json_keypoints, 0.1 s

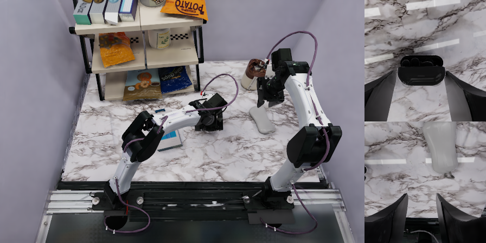R 351 -300 194, 33 1 -94, 3 -100 0, 42. L 314 -91 51, 42 -28 -86, -10 -96 26, 69. Camera -184 54 959, 50 -1 -86, -1 -100 1
{"right": {"points": [311.1, -301.1, 307.6, 350.4, -269.4, 194.4, 352.0, -331.1, 194.5]}, "left": {"points": [263.1, -57.7, 154.6, 309.6, -133.9, 62.9, 318.3, -48.5, 39.5]}}

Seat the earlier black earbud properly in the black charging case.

{"left": {"points": [253.1, -63.3, 157.0, 292.4, -102.2, 47.8, 300.7, -54.8, 44.6]}}
